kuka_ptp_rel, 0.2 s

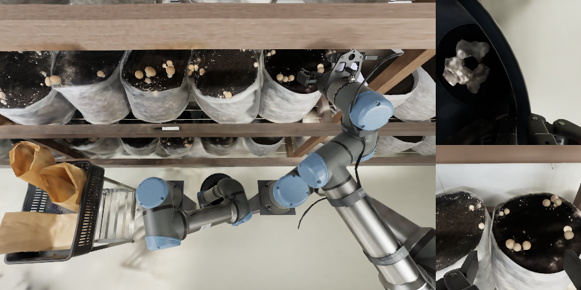R joints -56 -34 -133 -50 63 18, 370 -316 1382, 85 2 -53, 2 -100 0, 88. L joints 196 -220 -77 29 100 9, -14 -10 241, 18 1 -98, -98 -10 -18, 8. Camera -103 13 1931, 35 0 -94, -1 -100 0

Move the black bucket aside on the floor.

L: PTP_REL {A1 -0.03, A2 -0.64, A3 1.19, A4 -0.56, A5 0.00, A6 -0.03}
L: GRIP(0.4)
